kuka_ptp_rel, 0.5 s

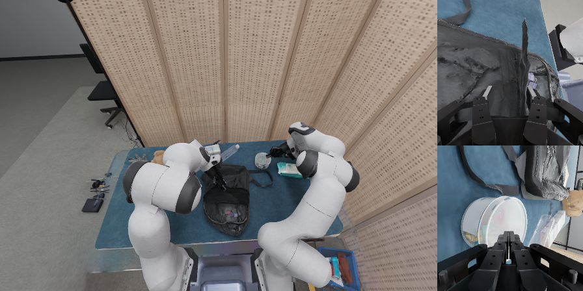R joints -36 47 18 -90 35 107 92, 622 -317 91, -4 78 -62, -3 62 79, 1. L joints -61 13 44 -136 -55 115 62, 373 -1 137, -38 -54 -75, -91 5 42, 44. Camera -114 -11 1091, 64 3 -77, 1 -100 -3

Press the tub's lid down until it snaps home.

R: PTP_REL {A1 -0.67, A2 -2.97, A3 0.05, A4 -1.16, A5 0.21, A6 -1.63, A7 0.70}
R: GRIP(0.0)
L: GRIP(43.7)
